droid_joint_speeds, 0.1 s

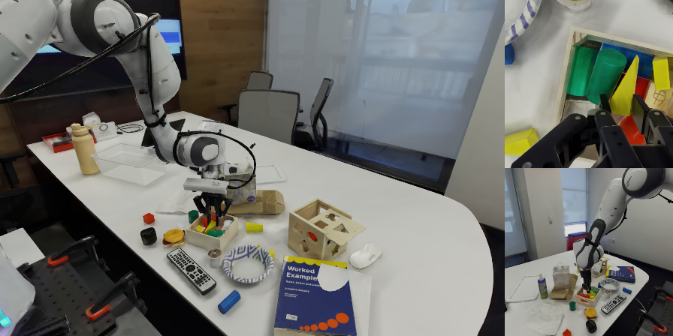R joints 3 50 -1 -107 -8 148 -19, 565 14 72, -15 -9 -98, -46 89 -1, 27. Camera 34 -595 659, 70 57 -43, 63 -78 -1

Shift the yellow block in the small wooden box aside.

[-0.01, 0.00, 0.01, 0.00, -0.01, 0.00, 0.01, 1.00]
